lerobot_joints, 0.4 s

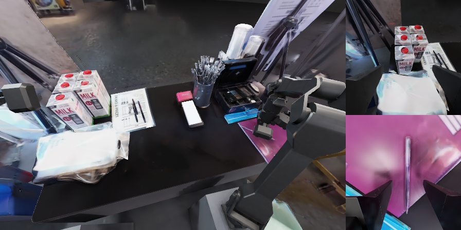R joints -41 116 83 -59 7 92, 266 -537 29, -10 -8 -99, -74 68 2, 55. L joints 0 69 75 -44 0 1, 352 279 296, 79 0 -62, -1 -100 -1, 86. Camera 24 -80 535, 63 -13 -77, -20 -98 0
{"right_j1.pos": -40.8, "right_j2.pos": 116.1, "right_j3.pos": 83.3, "right_j4.pos": -58.5, "right_j5.pos": 7.4, "right_j6.pos": 91.8, "right_grip.pos": 63, "left_j1.pos": -0.2, "left_j2.pos": 69.0, "left_j3.pos": 74.9, "left_j4.pos": -44.0, "left_j5.pos": 0.1, "left_j6.pos": 0.6, "left_grip.pos": 100}

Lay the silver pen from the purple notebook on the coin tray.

{"right_j1.pos": -40.7, "right_j2.pos": 116.8, "right_j3.pos": 82.2, "right_j4.pos": -56.9, "right_j5.pos": 7.5, "right_j6.pos": 91.8, "right_grip.pos": 46, "left_j1.pos": -0.2, "left_j2.pos": 69.0, "left_j3.pos": 74.9, "left_j4.pos": -44.0, "left_j5.pos": 0.1, "left_j6.pos": 0.6, "left_grip.pos": 100}
